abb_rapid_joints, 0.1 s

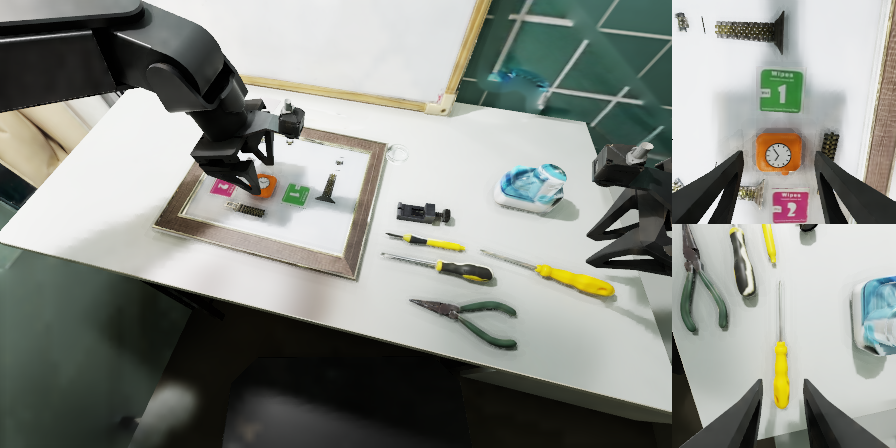R joints -81 83 96 -133 -76 15 65, 356 -272 90, 11 23 -97, 91 -41 0, 33. L joints 80 -42 -96 95 70 -48 -59, 502 136 41, -7 -25 -96, -97 23 1, 55. Torso joints 140. Base. Camera 216 25 393, 49 0 -87, -1 -100 0
T_ROB_R: MoveAbsJ [-80.8,83.5,95.8,-133.2,-75.8,14.9,64.7], vmax, fine, tool0;
T_ROB_R: g_MoveTo 32.7;
T_ROB_L: MoveAbsJ [80.4,-41.6,-95.6,94.9,70.2,-47.9,-58.7], vmax, fine, tool0;
T_ROB_L: g_MoveTo 54.5;
Set_torso [140.0];
Set_base [0.0,0.0,0.0];

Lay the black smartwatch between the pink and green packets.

T_ROB_R: g_MoveTo 33.7;
T_ROB_L: MoveAbsJ [84.0,-41.7,-95.6,96.0,75.1,-48.1,-61.5], vmax, fine, tool0;
T_ROB_L: g_MoveTo 55.9;
